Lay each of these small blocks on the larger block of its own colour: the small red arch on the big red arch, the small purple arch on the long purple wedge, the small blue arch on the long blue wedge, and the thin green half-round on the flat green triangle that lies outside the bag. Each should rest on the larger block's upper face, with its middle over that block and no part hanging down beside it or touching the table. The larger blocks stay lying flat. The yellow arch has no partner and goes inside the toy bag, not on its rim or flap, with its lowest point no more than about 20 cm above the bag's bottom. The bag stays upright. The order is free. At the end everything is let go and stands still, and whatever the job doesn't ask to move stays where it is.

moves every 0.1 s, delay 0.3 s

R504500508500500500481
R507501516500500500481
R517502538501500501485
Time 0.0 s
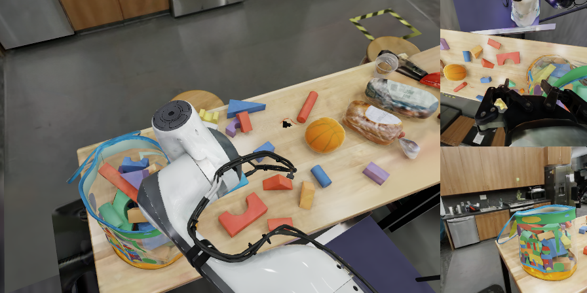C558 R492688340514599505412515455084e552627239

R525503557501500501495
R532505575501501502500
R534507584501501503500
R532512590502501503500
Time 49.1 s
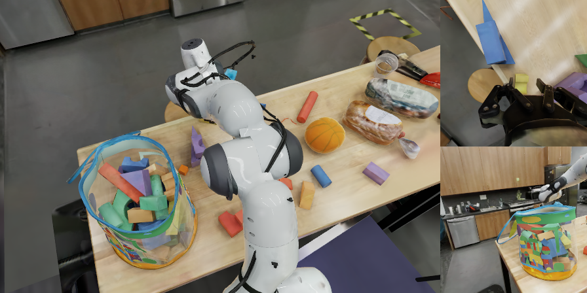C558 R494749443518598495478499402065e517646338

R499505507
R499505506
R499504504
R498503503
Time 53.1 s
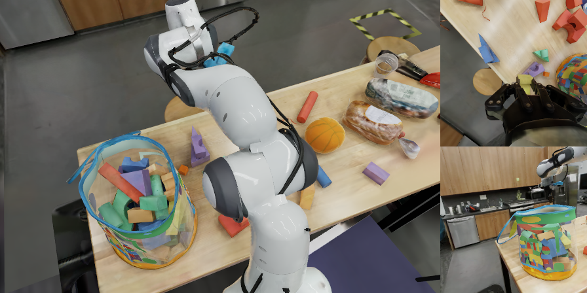C558 R484699423513599489464495407031e519629320

R471453422496512505490
R467458422496512504490
R463462422496512504490
R459473420496511504490
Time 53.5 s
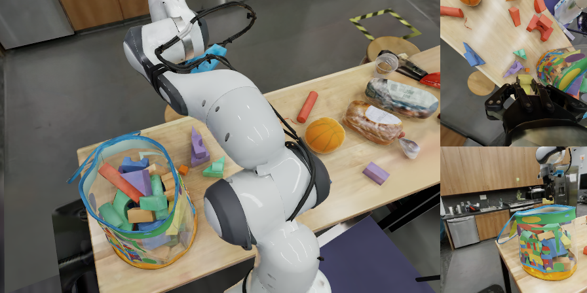C558 R475683402510598484454490412031e520622307

R456483419496511504490
R455494418496511503490
R456501417496511503490
R457508416496510503490
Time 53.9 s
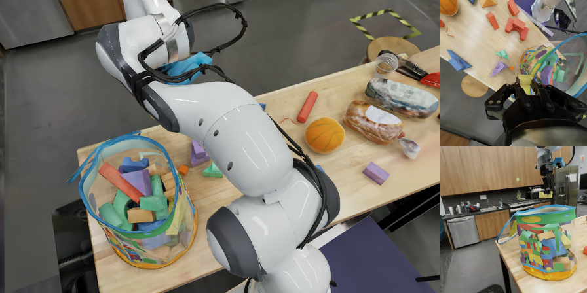C558 R463671381506598480445486417031e522618295

R458512417496509503490
R460522421498508503490
R460531425499508504490
R468545439500506504490
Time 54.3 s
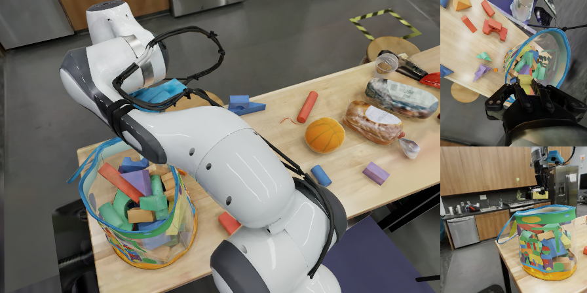C558 R449671357504597474439482423031e523616285

R476556451500505504490
R488563470500504504490
R496565483500504504490
R500556492500504504490
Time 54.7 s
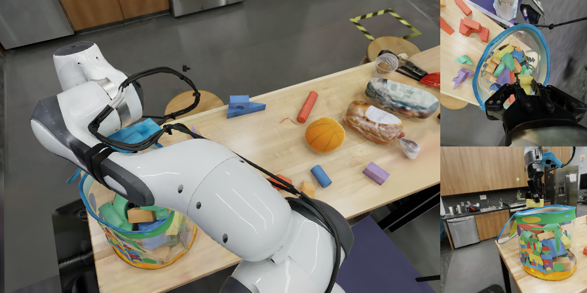C558 R437680338503596473436481425031e524615278

R501547495500504504490
R500533496500503504490
R498525496500502504490
R497518496500501504490
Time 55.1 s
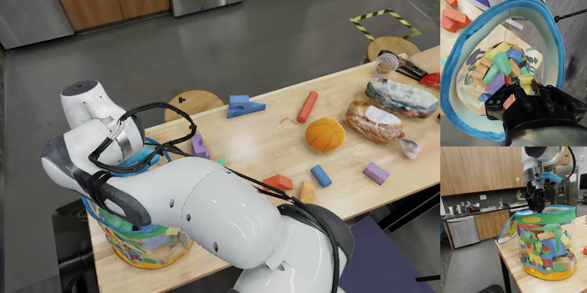C558 R436698334503596473435481427031e525615276

R496516496500501504490
R496511496500501504490
R496508497500500505490
R495506497500500505490
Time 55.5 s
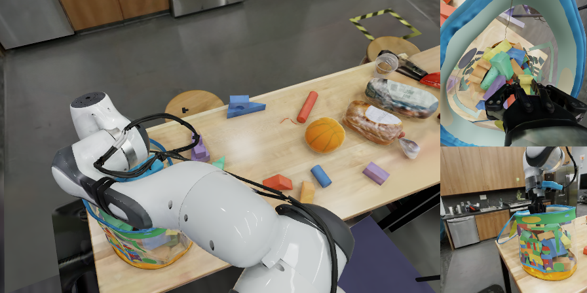C558 R437703334503596473434482427031e525615276

R495505497500500505490
R496504497500500504490
R496504497500500504490
R498503497500500504490
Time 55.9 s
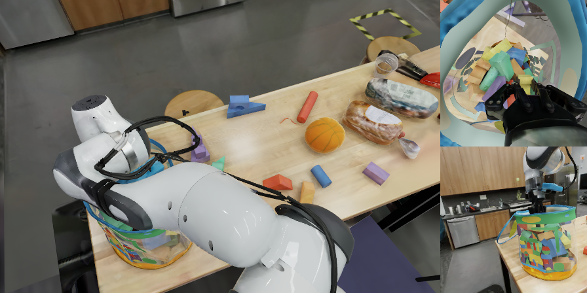C558 R437705334503596474434482427031e525615276

R500502498
R502500499
R503498500
R502498500
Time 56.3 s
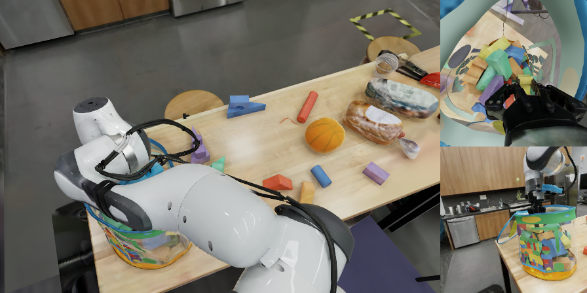C558 R435706333500596473434480427031e525615275

hold
hold
hold
hold
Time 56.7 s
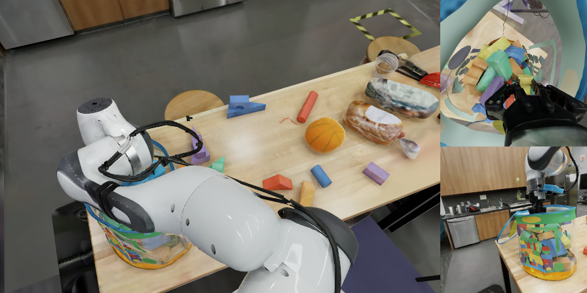C558 R436706333498597474435479427031e526615274

hold
R499500501499500499520
R499500501499500499520
R499491501499500499520
R499482501499500499513
